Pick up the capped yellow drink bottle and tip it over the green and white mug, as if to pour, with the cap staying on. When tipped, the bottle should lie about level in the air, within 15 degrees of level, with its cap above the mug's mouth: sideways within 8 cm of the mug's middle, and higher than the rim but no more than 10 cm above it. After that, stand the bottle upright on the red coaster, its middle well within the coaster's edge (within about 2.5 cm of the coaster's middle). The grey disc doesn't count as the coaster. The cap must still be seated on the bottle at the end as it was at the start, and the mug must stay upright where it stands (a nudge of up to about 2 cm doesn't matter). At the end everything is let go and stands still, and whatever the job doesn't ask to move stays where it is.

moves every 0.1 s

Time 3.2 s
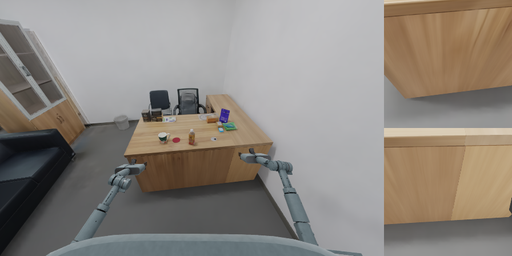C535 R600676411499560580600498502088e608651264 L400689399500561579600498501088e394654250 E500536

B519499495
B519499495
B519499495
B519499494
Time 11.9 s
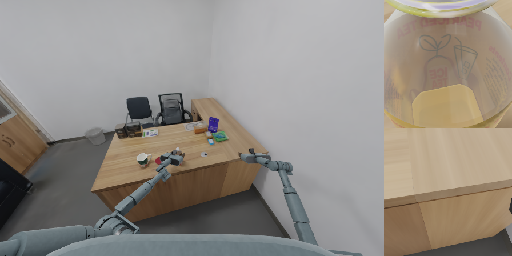C535 R600676411499560580600498502088e607651264 L471699434528548583595500468088e420640288 E500536

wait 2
L500500500500501500494
L500499501500501500494
L500500500500500500487
L500500500500500500487
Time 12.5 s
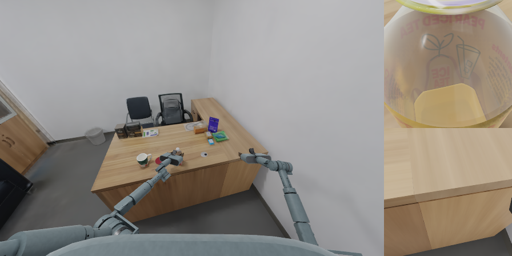C535 R600676411499560580600498502088e607651264 L470699434528548583595500467074e419640288 E500536

L500501500500500500487
L501500500500500500487
L500500500500500500487
L500499500500500500487
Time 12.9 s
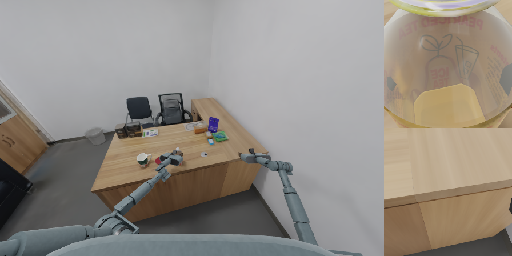C535 R600676411499560580600498502088e607651264 L470699434528548583595501467063e419640288 E500536

L500500500500500500487
L500500500500500499494
L500500500500500499494
L500500500500500500494
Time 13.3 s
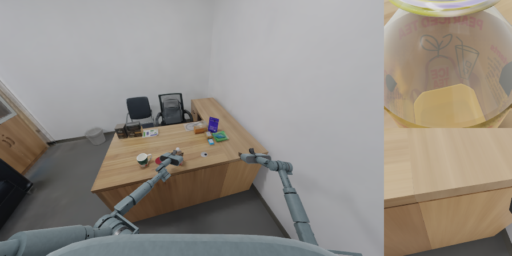C535 R600676411499560580600498502088e607651264 L471699434529548583594500467063e419640288 E500536

L500500500500500500504
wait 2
L499493500
L498486500
L490477501500499501500
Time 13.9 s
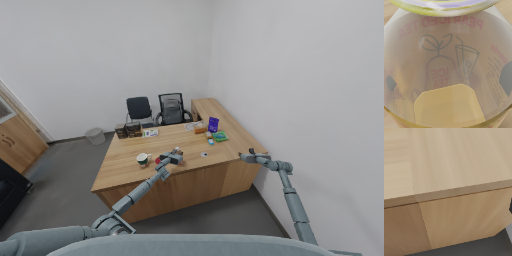C535 R600676411499560580600498502088e607651264 L469695434528549583595499469063e415641288 E500536

L481471502
L470475502499494494500e471504498
L461481503497489488500
L463489502495486483500
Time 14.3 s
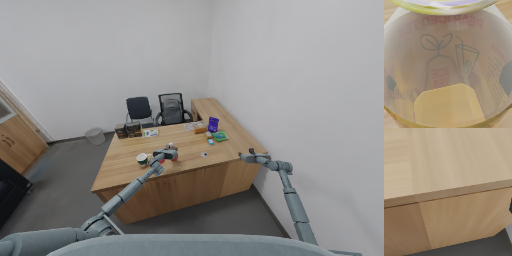C535 R600676411499560580600498502088e607651264 L456685435524548584597487480063e407643287 E500536

L468493502495484479500
L473497502495484478500
L474499502494485478500
L476499502494485477500e504502495
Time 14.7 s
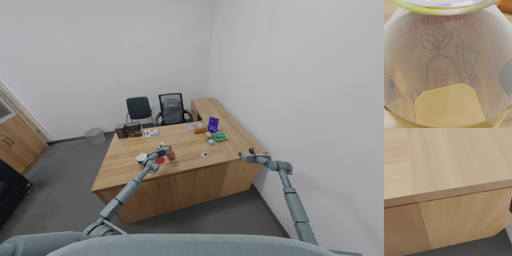C535 R600676411499560580600498502088e607651264 L444685436520549585589455505063e410644283 E500536

L476499502495484477500
L476500502496484477500
L477500501496485476500
L477501501496485476500e503500498
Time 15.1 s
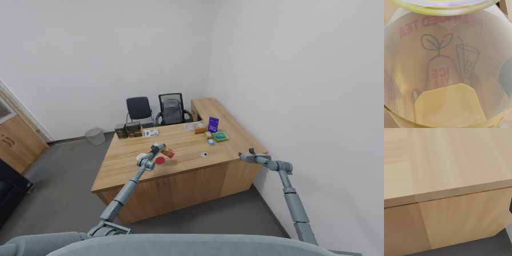C535 R600676411499560580600498502088e607651264 L435685436517548586568431525063e413645281 E500536

L476501502496484477500e502500499
L476502502496485477500
L476502502496485476500
L475502502496485476500
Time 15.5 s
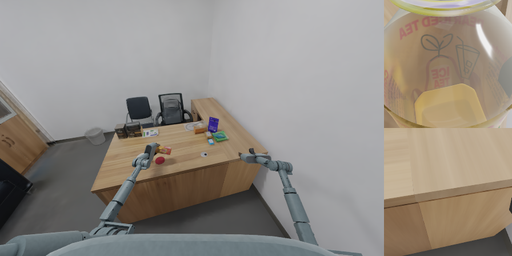C535 R600676411499560580600498502088e607651264 L424686437513549586527414544063e415644281 E500536

L475502502497485476500
L474502502498486478500
L476502502498488480500e491500503
L478502502498491485500e484501503
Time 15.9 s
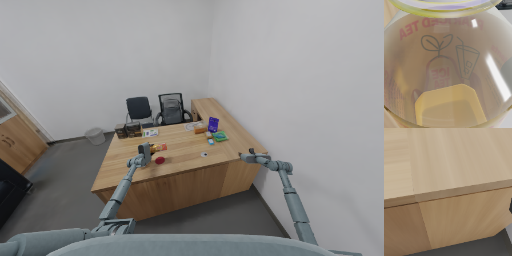C535 R600676411499560580600498502088e607651264 L414688437511548587489414549063e416644282 E500536

L477503502498493488500
L482502502499495492500
L484501502500497496500
L492501501e488501500
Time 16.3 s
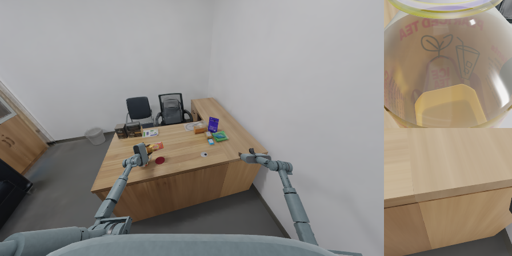C535 R600676411499560580600498502088e608651264 L407689438510548587477416549063e412644283 E500536

L497500500e492501499
L500499500
hold
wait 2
L505498501500502504500
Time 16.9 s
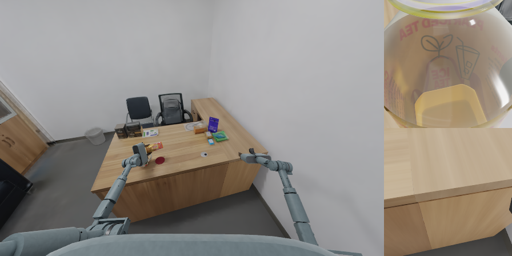C535 R600676411499560580600498502088e608651264 L407689438510549587478416550063e410644283 E500536

L510496502501504507500
L513495502502507513500
L514495502502510519500
L514496502503513523500e484501500
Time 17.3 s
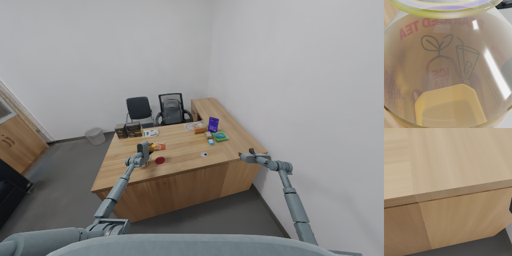C535 R600676411499560580600498502088e607651264 L412686439510548587504412548063e409644283 E500536

L513496502503514526500e480501501
L510498501503514527500
L510498501503514526500
L508499501503514526500
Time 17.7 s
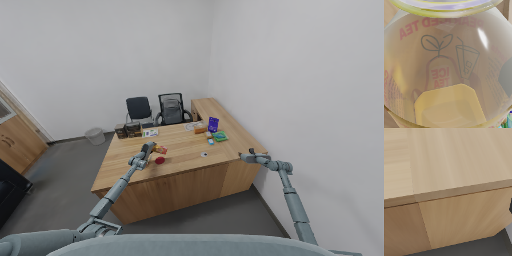C535 R600676411499560580600498502088e607651264 L417685440510548587547421538063e401644284 E500536

L508500502503514526500
L508501501503514526500
L508500501503514527500
L507502501503514527500
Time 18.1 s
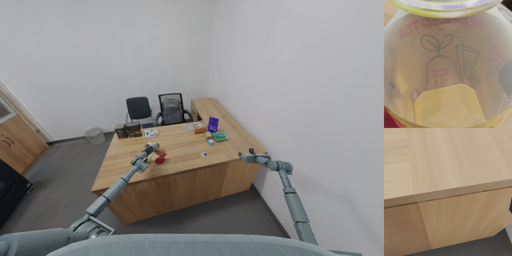C535 R600676411499560580600498502088e607651264 L420686440510548587581445521063e394642286 E500536

L507502502503514526500
L506503502503514526500
L506504502503514525500
L505506501503512523500
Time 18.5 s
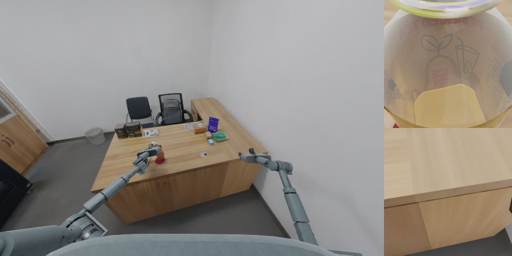C535 R600676411499560580600498502088e608651264 L423687441510548587598479501063e389640289 E500536

L504507501503511521500e497497505
L505513501502508515500
L505518501501505510500
L504518500500502505500
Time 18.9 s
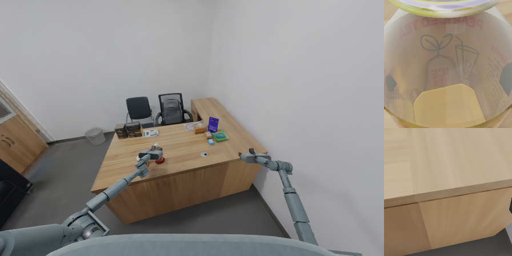C535 R600676411499560580600498502088e608651264 L424694441509548587599500489063e390640290 E500536

L501516500
L501514500
L501511500
L500505500
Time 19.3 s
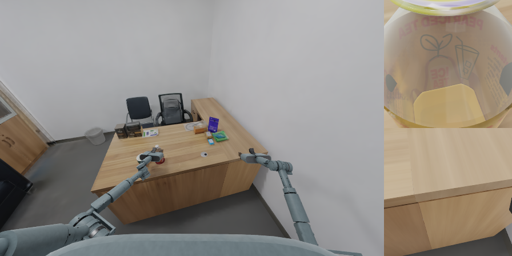C535 R600676411499560580600498502088e608651264 L425698441509548587599501489063e395640290 E500536

L500501501
hold
hold
hold
hold
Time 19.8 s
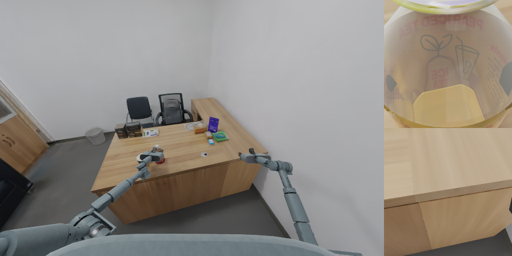C535 R600676411499560580600498502088e608651264 L425698441509548587599501489063e395640290 E500536

L500500500500500500525
L500500500500500500525
L500500500500500500512
hold
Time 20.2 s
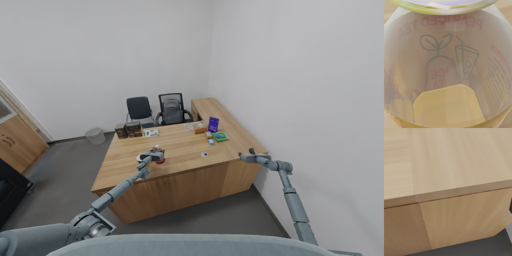C535 R600676411499560580600498502088e608651264 L425698441509548587599501489088e394640290 E500536

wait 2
L500497495
L499494489
L498490481
L496488475
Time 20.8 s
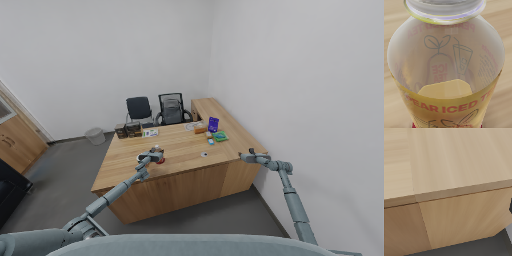C535 R600676411499560580600498502088e608651264 L424694436509547588599500490088e389642285 E500536

L497483468
L496480465
L497481469
L497484473
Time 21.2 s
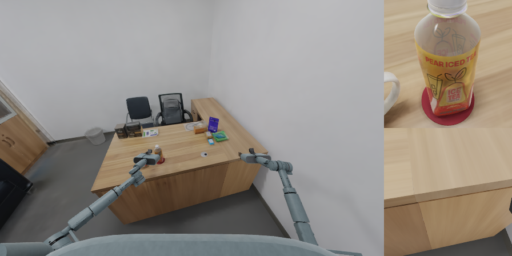C535 R600676411499560580600498502088e608651264 L423685423509547588599500490088e379645275 E500536

L498488481
L498492488
L499496494
L500499498
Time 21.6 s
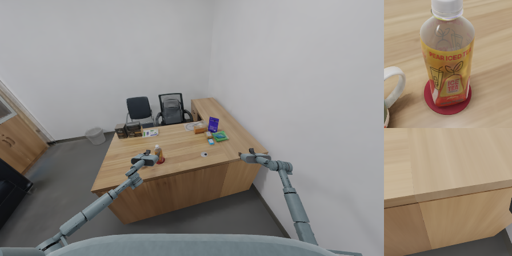C535 R600676411499560580600498502088e608651264 L422682419509547588599500490088e375645272 E500536

hold
hold
hold
hold
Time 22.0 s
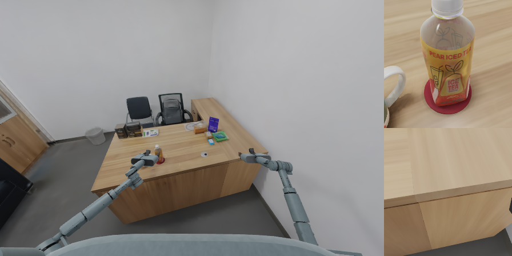C535 R600676411499560580600498502088e608651264 L422682419509547588599500490088e375645272 E500536

hold
hold
hold
hold
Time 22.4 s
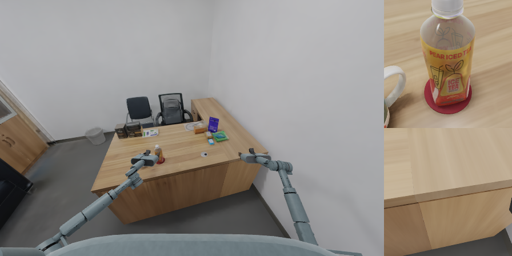C535 R600676411499560580600498502088e608651264 L422682419509547588599500490088e375645272 E500536

hold
hold
hold
hold
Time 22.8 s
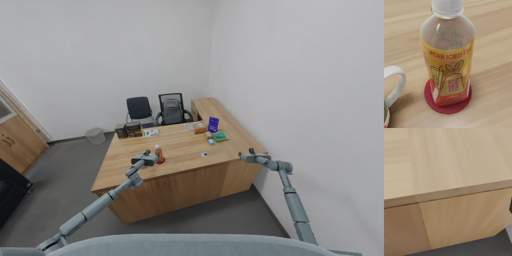C535 R600676411499560580600498502088e608651264 L422682419509547588599500490088e375645272 E500536

done
